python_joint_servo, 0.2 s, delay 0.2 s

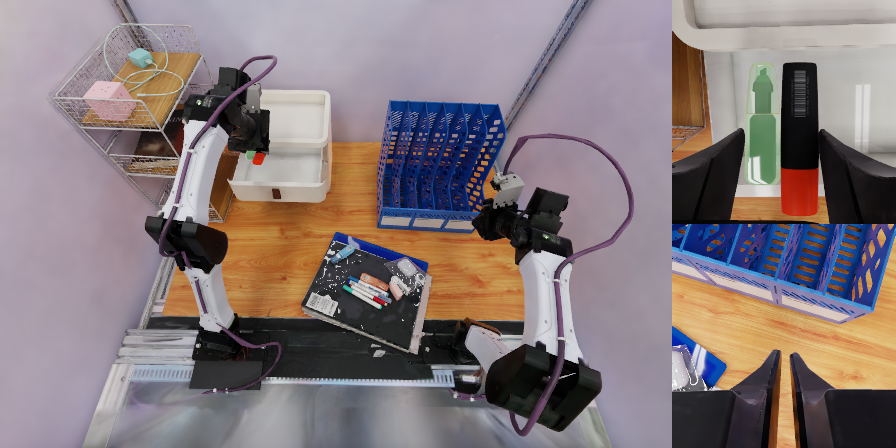R joints -21 59 51 -33 -29 -23, 294 -348 195, 78 21 -58, 26 -97 -1, 8. L joints -9 115 136 -72 -4 -5, 464 243 287, 62 -2 -78, -4 -100 0, 52. Camera -114 11 860, 51 2 -86, 2 -100 -1
right.servo_j([-0.368, 1.037, 0.891, -0.579, -0.514, -0.398])
right.gripper.move(0.008)
left.servo_j([-0.157, 2.014, 2.374, -1.259, -0.076, -0.086])
left.gripper.move(0.052)

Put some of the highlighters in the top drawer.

right.gripper.move(0.007)
left.servo_j([-0.150, 2.130, 2.458, -1.381, -0.064, -0.096])
left.gripper.move(0.011)
